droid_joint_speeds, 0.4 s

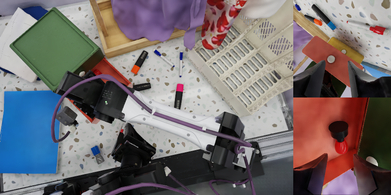R joints 58 125 117 -47 5 -71, 336 136 150, 37 43 -82, 68 47 56, 51. L joints -81 78 50 -40 -36 64, 165 59 129, 63 -21 -75, -47 67 -58, 43. Camera 147 -4 758, 18 -3 -98, -21 -98 0

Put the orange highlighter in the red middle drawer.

[-0.08, -0.28, -0.13, -0.04, -0.05, 0.33, 0.41, 0.00, 0.00, 0.00, 0.00, 0.00, 0.00, 0.50]
